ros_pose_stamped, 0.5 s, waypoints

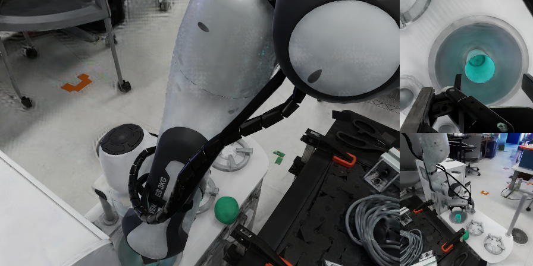R 553 181 57, -3 1 -100, -79 61 3, 78. Camera 237 390 813, 42 -53 -74, -78 -62 0
pose: {position: {x: 0.5527, y: 0.1814, z: 0.0570}, orientation: {x: 0.443, y: -0.896, z: -0.009, w: 0.011}}
gripper: {position: 0.0782}

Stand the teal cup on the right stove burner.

pose: {position: {x: 0.5610, y: 0.1787, z: -0.0124}, orientation: {x: 0.427, y: -0.904, z: -0.001, w: -0.002}}
gripper: {position: 0.0784}
